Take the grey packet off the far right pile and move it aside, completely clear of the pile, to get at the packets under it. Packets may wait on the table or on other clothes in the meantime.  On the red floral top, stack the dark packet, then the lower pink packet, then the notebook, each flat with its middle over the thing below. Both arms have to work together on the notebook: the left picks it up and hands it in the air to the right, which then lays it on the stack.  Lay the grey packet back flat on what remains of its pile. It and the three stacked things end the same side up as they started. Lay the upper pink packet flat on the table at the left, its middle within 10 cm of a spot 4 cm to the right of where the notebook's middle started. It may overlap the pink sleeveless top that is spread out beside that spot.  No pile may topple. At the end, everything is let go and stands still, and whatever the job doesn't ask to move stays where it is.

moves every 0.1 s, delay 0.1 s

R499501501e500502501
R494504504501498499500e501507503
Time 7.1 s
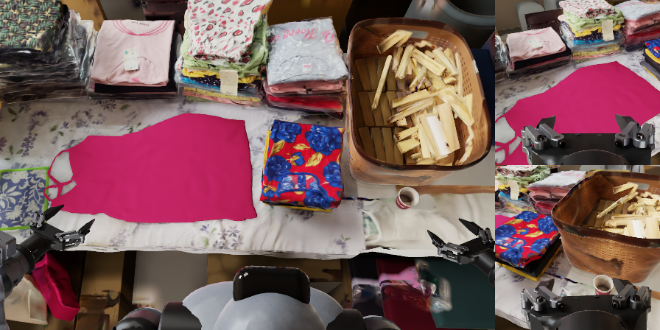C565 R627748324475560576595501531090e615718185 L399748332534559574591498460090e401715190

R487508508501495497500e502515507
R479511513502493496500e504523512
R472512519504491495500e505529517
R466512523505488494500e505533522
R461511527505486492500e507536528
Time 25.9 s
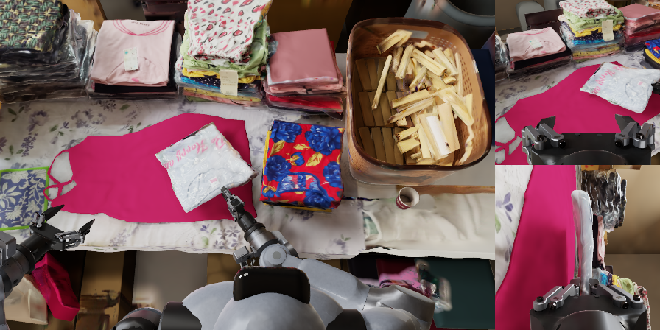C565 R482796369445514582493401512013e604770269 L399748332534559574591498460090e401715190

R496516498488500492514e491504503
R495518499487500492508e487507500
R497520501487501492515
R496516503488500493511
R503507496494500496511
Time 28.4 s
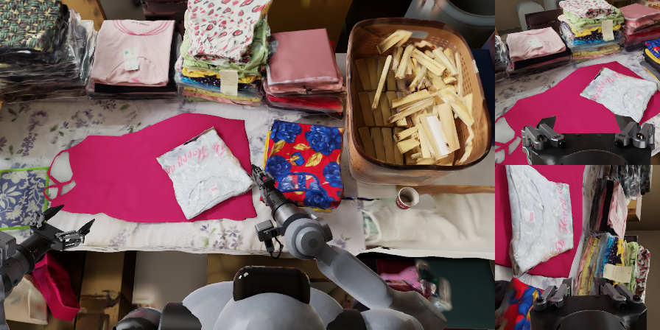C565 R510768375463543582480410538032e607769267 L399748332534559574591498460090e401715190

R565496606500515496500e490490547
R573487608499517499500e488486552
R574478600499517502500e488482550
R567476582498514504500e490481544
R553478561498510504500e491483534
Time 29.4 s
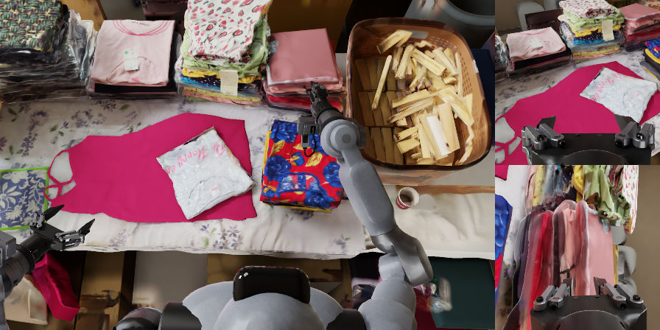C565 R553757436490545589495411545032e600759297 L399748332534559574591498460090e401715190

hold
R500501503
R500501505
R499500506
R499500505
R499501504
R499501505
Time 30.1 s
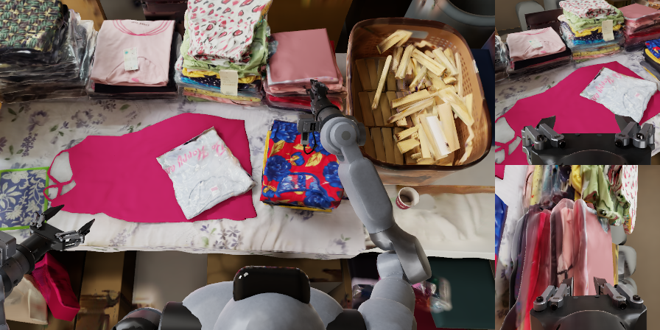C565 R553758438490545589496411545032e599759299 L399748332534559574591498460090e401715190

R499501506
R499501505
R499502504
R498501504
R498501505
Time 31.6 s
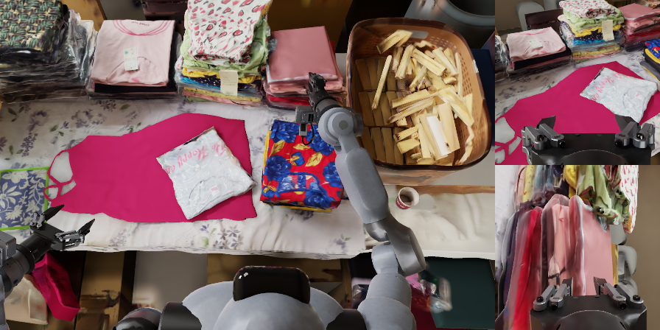C565 R552758445490545588496411545032e596757303 L399748332534559574591498460090e401715190

R499504501
R499504500
R498505500
R498507499
R499507499
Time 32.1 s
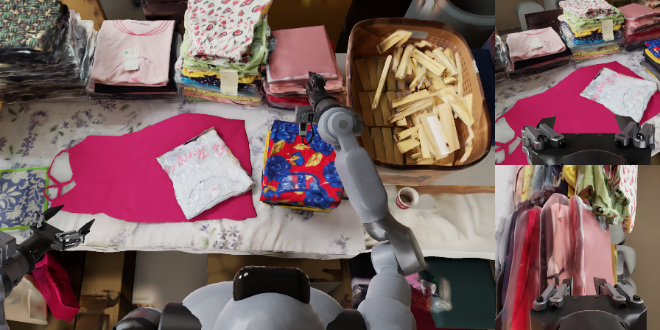C565 R552759445490545589496411544032e596757303 L399748332534559574591498460090e401715190

R499507499
R499509499
R500509498
R500511498
R500513498
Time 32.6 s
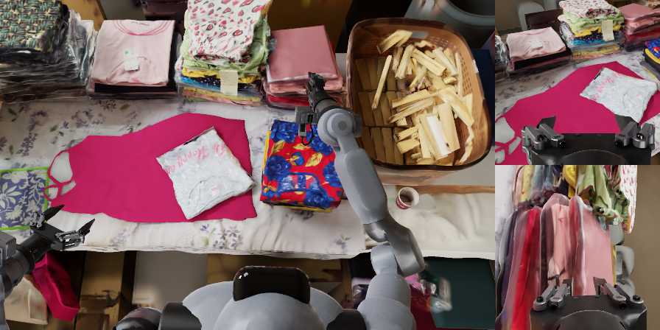C565 R552759446489544589496410544031e596757303 L399748332534559574591498460090e401715190

R500512498
R500500500500500500500
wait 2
R500502499
R499503505498500500500
R498503510497500499500
R499506506498500499488
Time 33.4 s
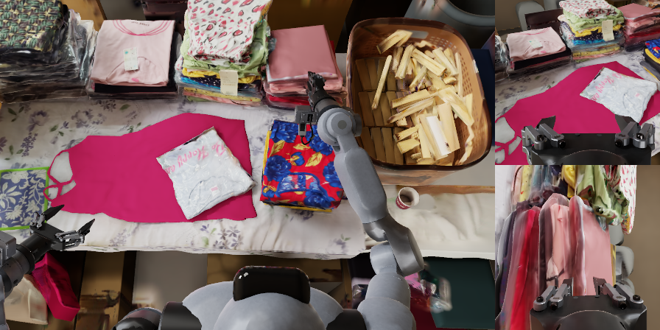C565 R552759447489544589496410544031e595757303 L399748332534559574591498460090e401715190

R500508500499500499488
R500509497500500500481
R500508497500500500487
R500506498499500500484
R500503498499500500487
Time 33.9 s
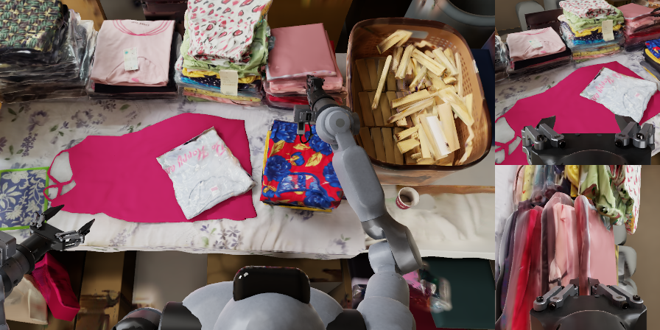C565 R551761448490545589496411545013e594757304 L399748332534559574591498460090e401715190

R500503498500500500489
R500503499500500500489
R501503499499500500490
R501502487
R502501478500501500490
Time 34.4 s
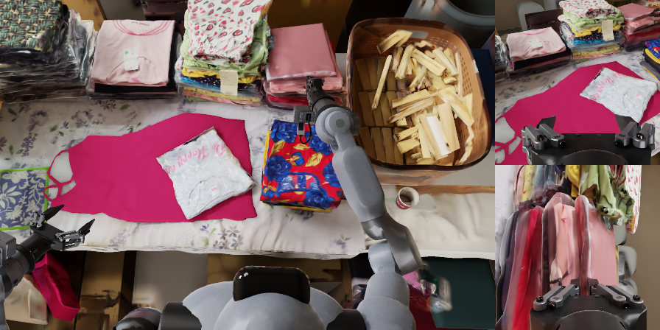C565 R551762447490545589496411545011e594757303 L399748332534559574591498460090e401715190

R502501478500502500490
R501501482
R501501485
R502501487500501499490
R502501489
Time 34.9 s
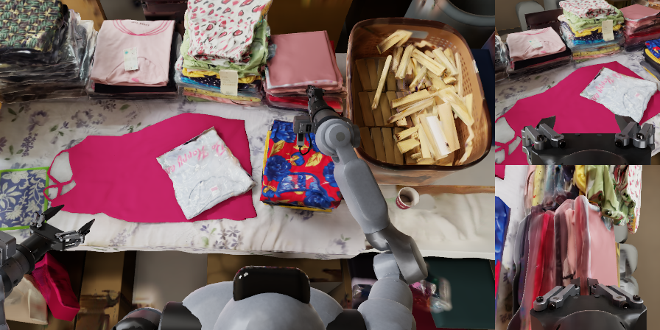C565 R551761438491545589497411545011e598760298 L399748332534559574591498460090e401715190

R501501491
R501501493
R501501493
R501501495
R502499495e495506496
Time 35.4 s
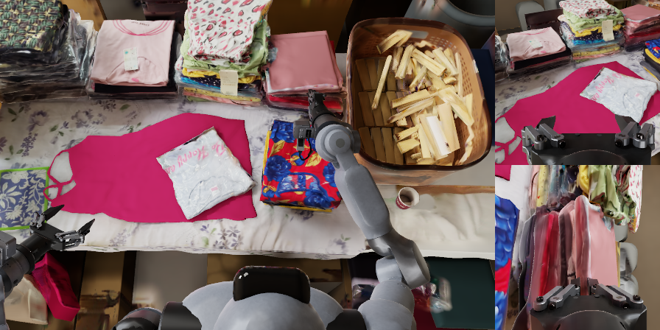C565 R552761434492545589496411545011e599761296 L399748332534559574591498460090e401715190

R502497496e494506497
R501498497
hold
hold
hold
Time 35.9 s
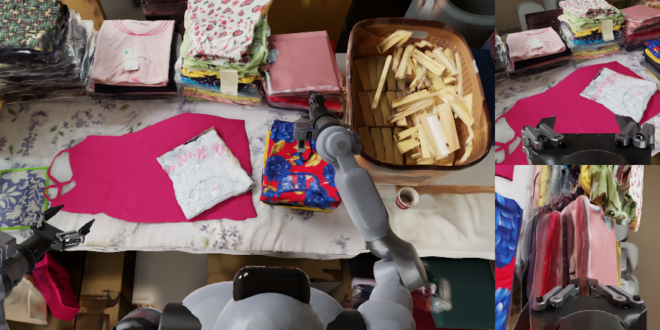C565 R552761433492546589496411545011e598762295 L399748332534559574591498460090e401715190

hold
R500499500500501500532
R500499501500501500532
R499499501500500500526
R500499501500500500508
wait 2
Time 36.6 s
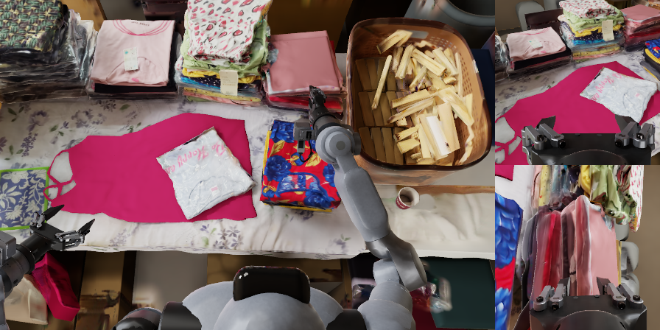C565 R552761433493546589496411546041e597763294 L399748332534559574591498460090e401715190

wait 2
R499501503506500501500
R499501507512499502500
R499507506513498502500
R500506507513498502500
R500506507513499502500
R500507507513499501500
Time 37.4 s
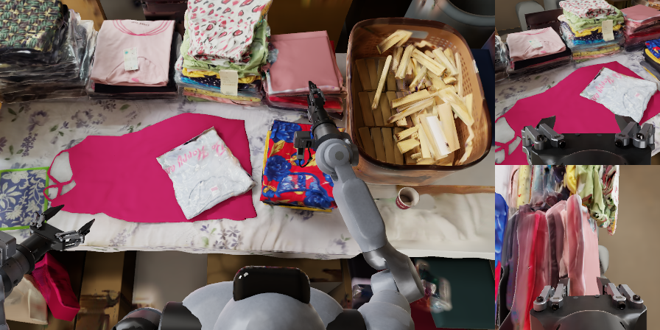C565 R551759437489524596498403524041e596767287 L399748332534559574591498460090e401715190

R501507503507499500460
R502506500501500500460
R501499500500500500470
R501500500500500500486
R501501500500500500486
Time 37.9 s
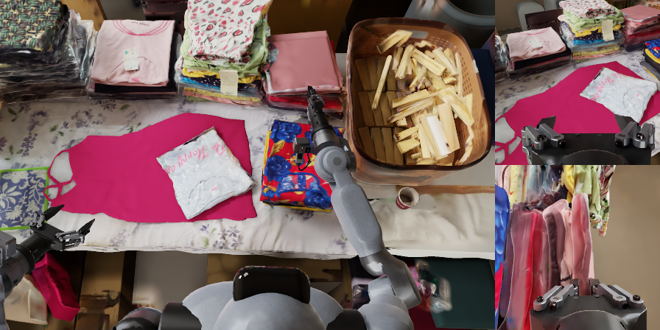C565 R551761438488516598498401515014e595770284 L399748332534559574591498460090e401715190

R501501500500500500487
R501489496506503501490
R502477493512506502490
R500473480509509501490
R499470471505511500490
R493461463506506501490
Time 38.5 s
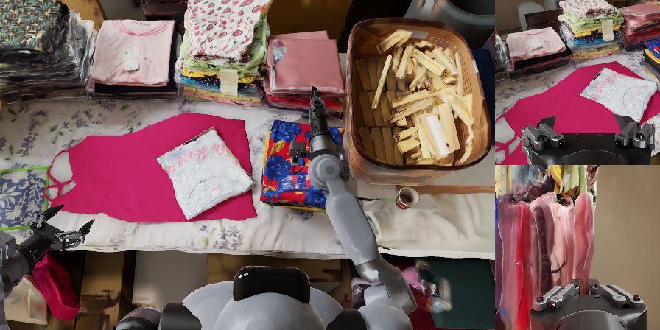C565 R554754433500506600500400506013e592773279 L399748332534559574591498460090e401715190

R489460459507500501490e497510475
R492460457506498500490e498509471
R493459458505498501490
R486457459505494501490
R483458460505491500490e503503479
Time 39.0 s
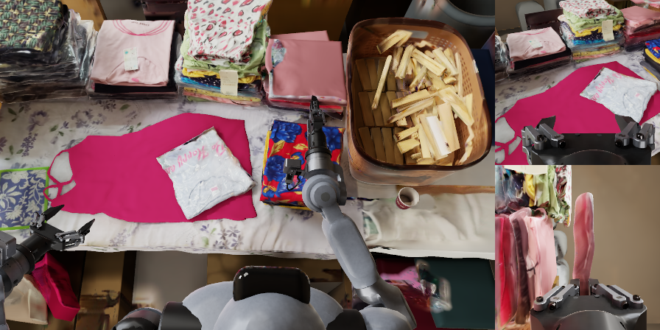C565 R549737413500499600501400499012e592776269 L399748332534559574591498460090e401715190

R476459461504488500490e502503482
R472460462503486501490
R468458462503484501490
R468459462503484501490
R466459462503483500490
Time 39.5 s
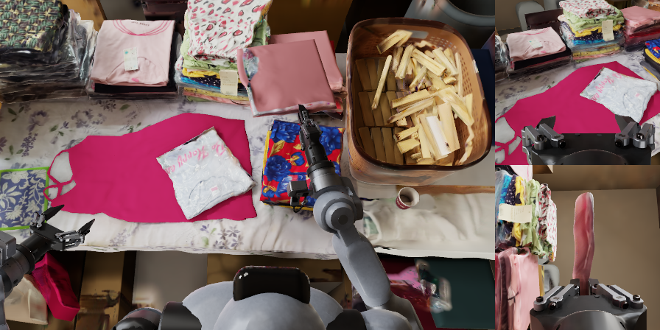C565 R535721395476496597503400496012e596775263 L399748332534559574591498460090e401715190

R467459463503483500490
R482471478503491500490
R496486493503498500490
R501496499
R500497499
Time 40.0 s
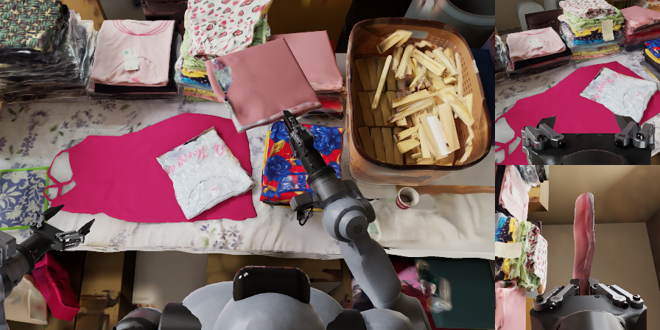C565 R525709384459494591504400495012e600773265 L399748332534559574591498460090e401715190

R500497500
R500497500
R500498499
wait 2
R496501501500499500490e500500501
R484509503499496500490e498500504
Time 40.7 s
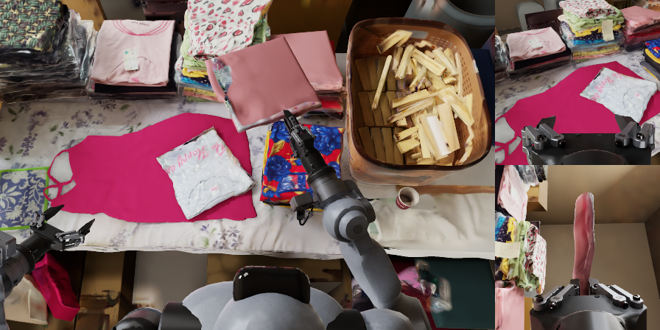C565 R525709384459493591504400494012e600773265 L399748332534559574591498460090e401715190

R467520506498493501490e495501507
R449532507497490501490e491502511
R432542505496487500490e488502515
R419551500495484500490e487502519
R409558491495482499490e485501520
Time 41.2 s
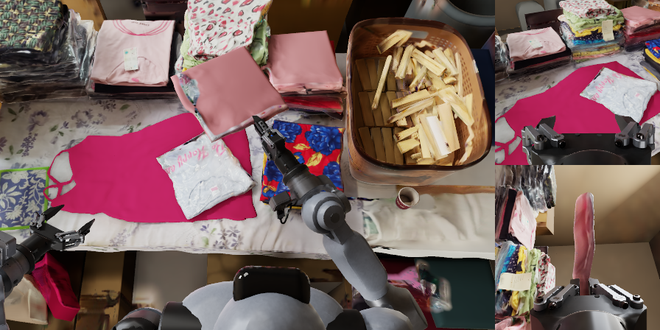C565 R502721386445495583506400498012e597774270 L399748332534559574591498460090e401715190

R403566481495481498490e484500521
R400571469496480497490e483499522
R403575457496480496490e483498523
R410577448497480496490e483497523
R420577442498480495490e483497522
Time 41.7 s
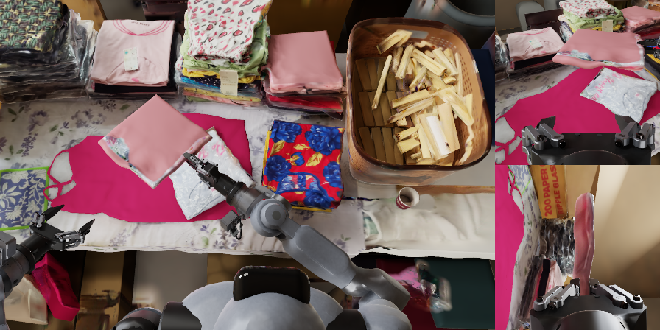C565 R455753371420501560502400504012e589773280 L399748332534559574591498460090e401715190

R433577440498481494490e483496521
R447571441499483494490e485496519
R461563447500486494490e487496516
R473553456500488494490e489496513
R483540467500491496490e491497510
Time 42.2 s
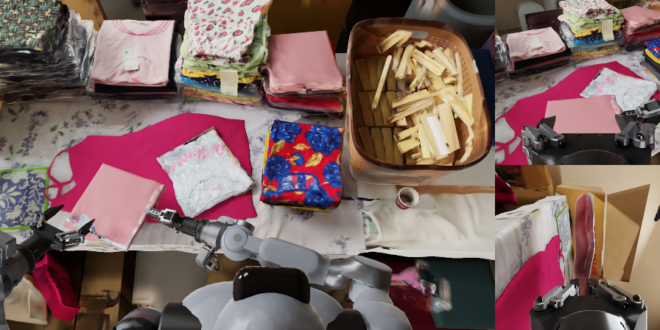C565 R426787343406509534492400505012e582772289 L399748332534559574591498460090e401715190

R490523482500495498490e494498507
R495510493e497499503
R498501498
hold
hold
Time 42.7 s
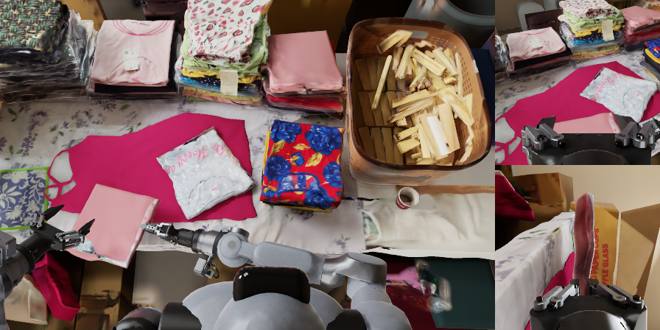C565 R423795336405512528489401504012e580771292 L399748332534559574591498460090e401715190

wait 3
R496509499498500494509
R494518497496500487500
R493518497496500485514
R493516497497500486509
R496521498497500486516
R496520499496500486511
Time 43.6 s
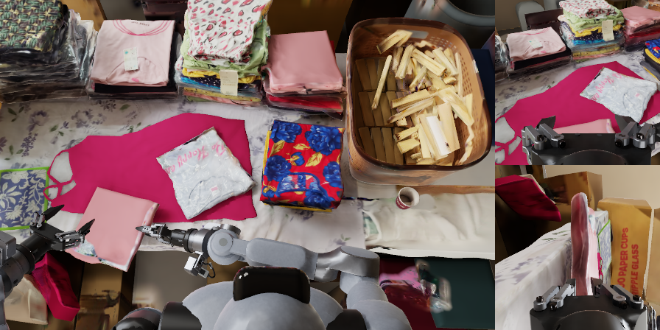C565 R420804336410534527467406510024e576769296 L399748332534559574591498460090e401715190

R507512499498500492511
R518503497500500498505e516494504
R526503494500500499505e525494501
R524500493
R518481495
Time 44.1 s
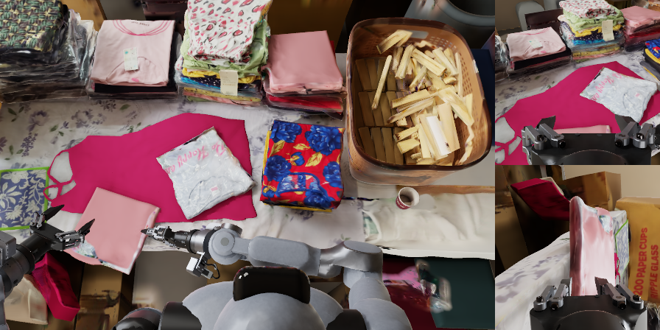C565 R426807334414543526459410513037e579767299 L399748332534559574591498460090e401715190

R514465497
R520456505500504501538
R531460512501507501538
R540467515501509500527
R542466517501510501509
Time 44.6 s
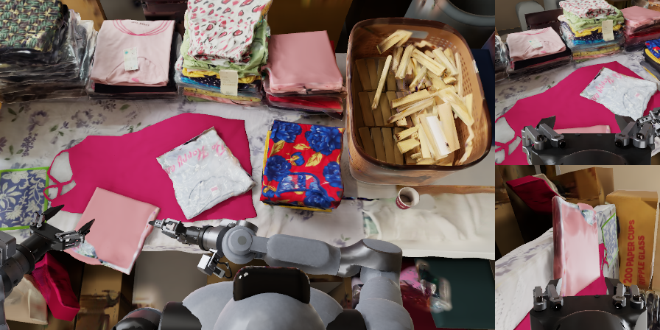C565 R438791336415543531460410515071e590763298 L399748332534559574591498460090e401715190

R544467518501510501500
R545468518500510501500
R545468518500510501500
R545467518501510501500
R527481510501506500500
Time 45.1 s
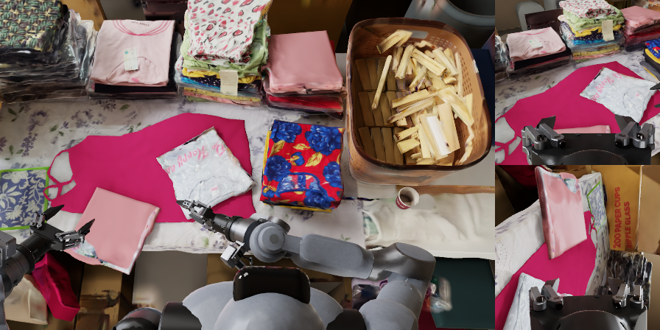C565 R460775345422541547465409521075e605758294 L399748332534559574591498460090e401715190

R509493503
R501502500
R501502501
R501502501
R501502501
R501502500
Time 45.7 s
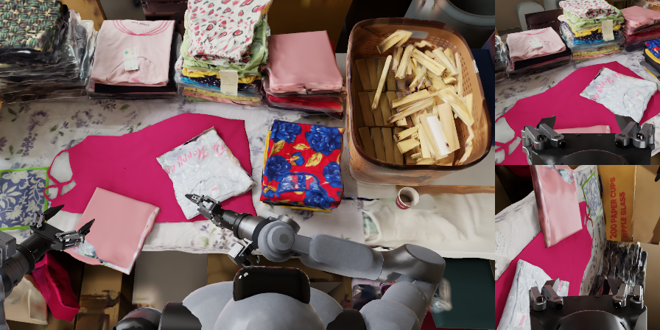C565 R464771347423540550466408522075e609756293 L399748332534559574591498460090e401715190

hold
R503500509501502500500e500501499
R510496533502506500500e498503498
R523490565504512501500e495506497
R540485593506519501500e492508497
R558484610506524501500e490510496
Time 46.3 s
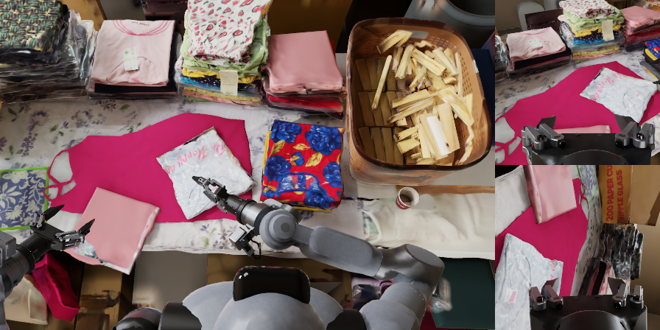C565 R471768364429537560469407521075e607758292 L399748332534559574591498460090e401715190

R577484617504527501500e488511496
R597488615502528502500e488512495
R611493604500529503500e488512494
R619502588498529503500e488511494
R614510567497526503500e488510494
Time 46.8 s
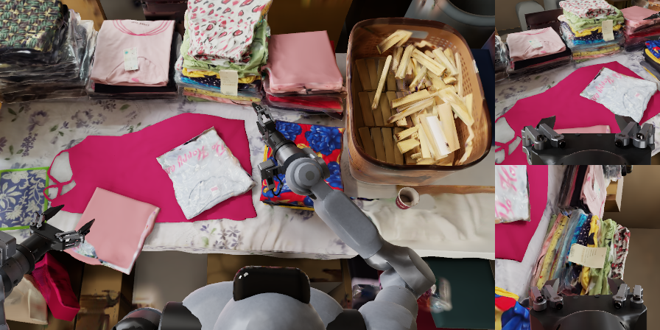C565 R515761418464532588483405527075e601763291 L399748332534559574591498460090e401715190

R602516547496522503500e490509494
R580518529495516503500e492507496
R549513515497510502500e495504497
R520507506499504501500e498502499
R503504501
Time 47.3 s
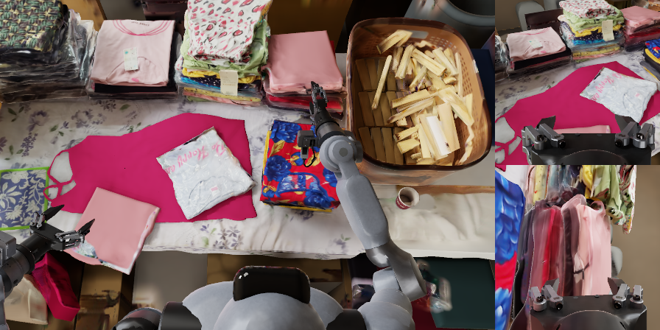C565 R554766436489535593496406535075e597766289 L399748332534559574591498460090e401715190

hold
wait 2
R500501502
R500501504
R500501505
R500499505
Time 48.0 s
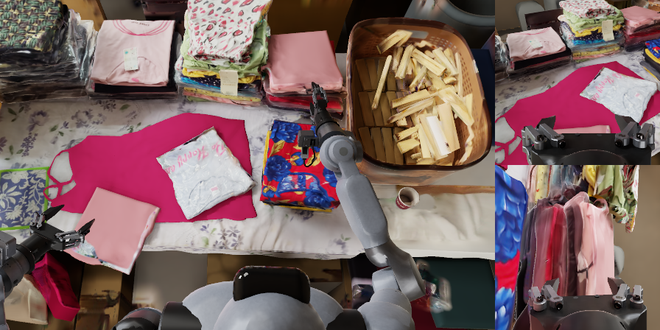C565 R554767437489536593496407536075e597766289 L399748332534559574591498460090e401715190

R499499505
R499499506499500501500
R499500506
R499500505
R499500505
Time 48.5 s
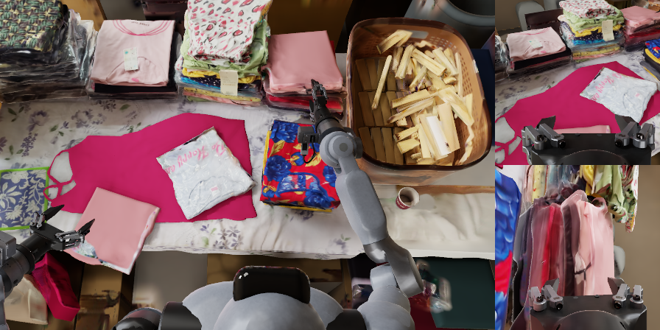C565 R554767440489536592497407536075e596765291 L399748332534559574591498460090e401715190

R499499506
R499498506
R499499505
R498499505
R498500506
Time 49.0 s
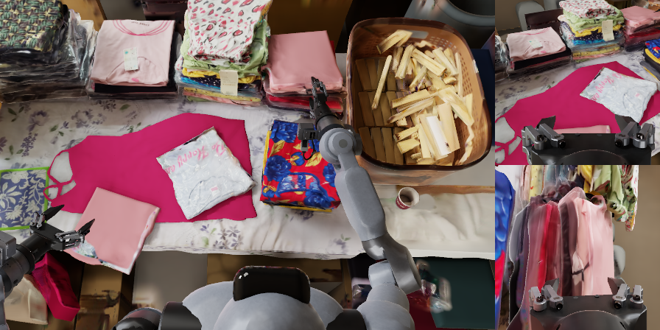C565 R554767442489536592497407536075e595765293 L399748332534559574591498460090e401715190

R498499506
R499499505
R498499505
R498498506
R498498506
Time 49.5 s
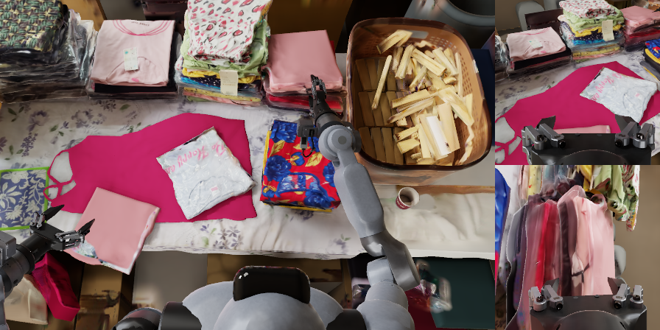C565 R554768445489537592497407537076e594764295 L399748332534559574591498460090e401715190

R498498506
R498500503
R499502501
R499502500
R499503500
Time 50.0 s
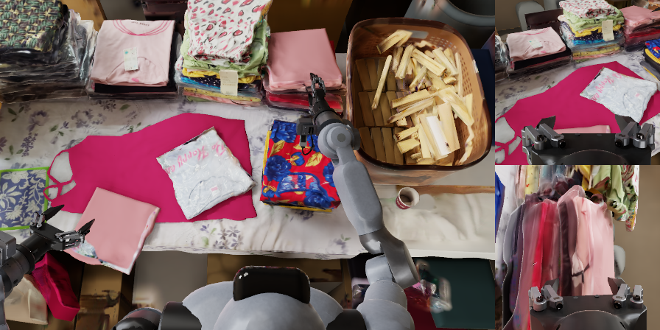C565 R554768446489536593497407536076e593764296 L399748332534559574591498460090e401715190

R499505500e505498500
R499505499e505498500
R500507499
R500509499
R500509499
